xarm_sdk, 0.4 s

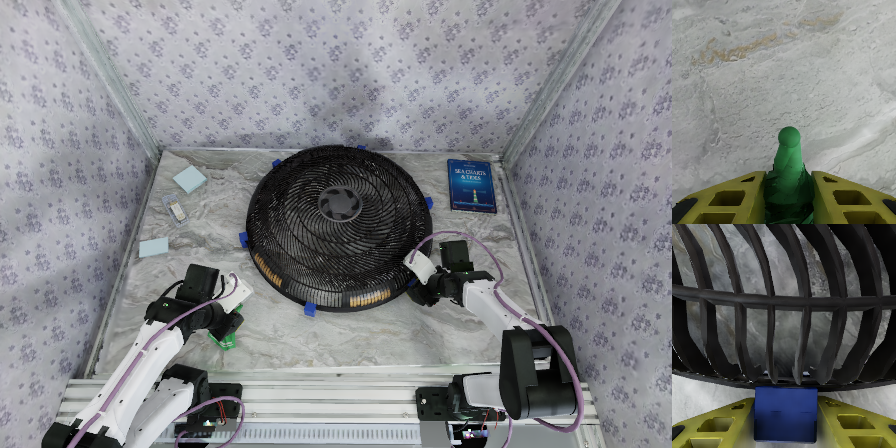R 279 -222 32, 32 35 -88, 74 -67 0, 27. L 177 239 68, 28 -24 -93, -64 -77 0, 20. Camera -92 4 968, 51 -1 -86, 2 -100 2
right.set_servo_cartesian([278.8, -222.2, 32.2, 180.0, -28.1, 47.6])
right.set_gripper_position(249)
left.set_servo_cartesian([177.2, 239.0, 68.1, 179.8, -21.5, -39.5])
left.set_gripper_position(185)

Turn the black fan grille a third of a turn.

right.set_servo_cartesian([318.9, -236.0, 40.3, 176.2, -31.2, 75.0])
right.set_gripper_position(0)
left.set_gripper_position(0)
